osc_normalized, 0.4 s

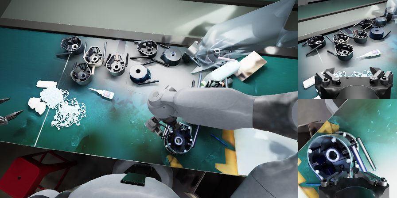R 315 -140 133, -8 -28 -96, 61 75 -27, 6. L 302 569 260, 71 -40 -58, -49 -87 -1, 90. Camera 187 -30 867, 34 4 -94, 13 -99 0

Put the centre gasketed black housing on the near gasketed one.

[0.003, 0.006, -0.025, 0.003, -0.003, 0.000, 1.00, 0.000, 0.000, 0.000, 0.000, 0.000, 0.000, -1.00]
